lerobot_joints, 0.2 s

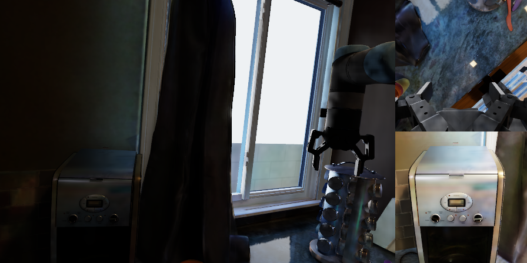R joints -205 -116 116 -90 -91 19, -8 -331 383, -1 0 -100, -73 69 1, 85. Camera 593 74 510, -44 -89 -9, -90 44 9
{"j1.pos": -204.8, "j2.pos": -116.1, "j3.pos": 116.0, "j4.pos": -89.8, "j5.pos": -90.5, "j6.pos": 18.7, "grip.pos": 100}

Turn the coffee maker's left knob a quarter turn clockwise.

{"j1.pos": -203.9, "j2.pos": -117.3, "j3.pos": 117.3, "j4.pos": -91.5, "j5.pos": -90.2, "j6.pos": 18.6, "grip.pos": 53}
